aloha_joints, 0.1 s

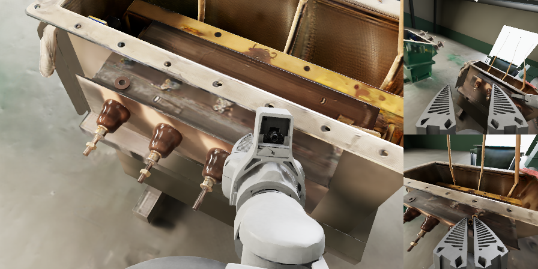R joints -76 25 -15 -124 -35 -75 5, 561 -98 832, 71 -1 -71, -1 -100 0, 15. L joints 141 -18 -9 -168 -17 32 -11, 353 263 976, 93 0 -37, 13 -94 32, 119. Camera 246 -39 1433, 47 5 -88, 10 -100 0
[2.463, -0.314, -0.153, -2.929, -0.290, 0.558, -0.193, 0.99, -1.335, 0.441, -0.269, -2.163, -0.607, -1.315, 0.086, 0.12]

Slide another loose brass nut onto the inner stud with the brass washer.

[2.463, -0.314, -0.153, -2.929, -0.290, 0.558, -0.193, 0.99, -1.339, 0.407, -0.300, -2.174, -0.615, -1.323, 0.089, 0.09]
